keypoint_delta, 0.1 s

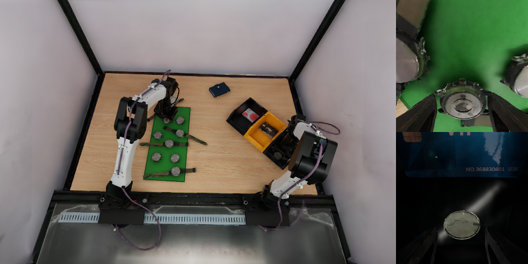R 424 947 432, 0 100 0, 69 0 -73, 48. L -129 948 621, 0 100 -1, 94 0 -35, 52. Camera 972, 3 87 50, 100 -3 0

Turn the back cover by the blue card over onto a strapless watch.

R500511498501499497495500504 L500507500486499503511500493
